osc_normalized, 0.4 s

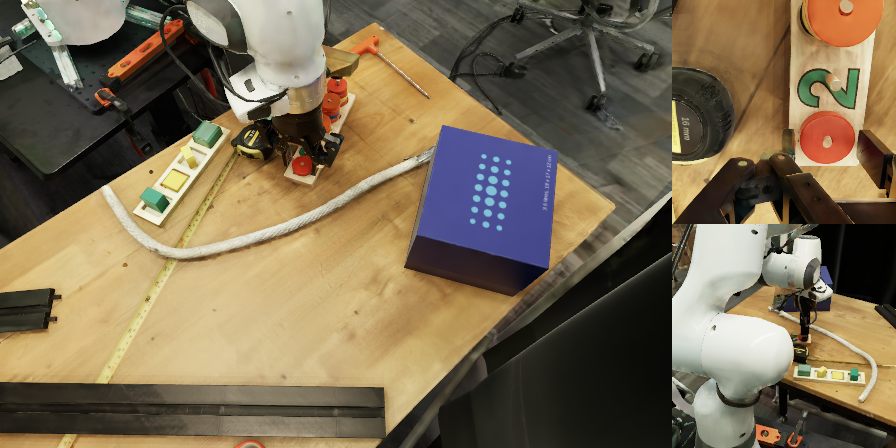R 558 28 28, -1 0 -100, 94 33 -1, 42. Camera 878 -259 644, -29 34 -89, 76 65 0

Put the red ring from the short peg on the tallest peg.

[-0.001, 0.001, 0.014, 0.000, 0.000, 0.000, 0.99]
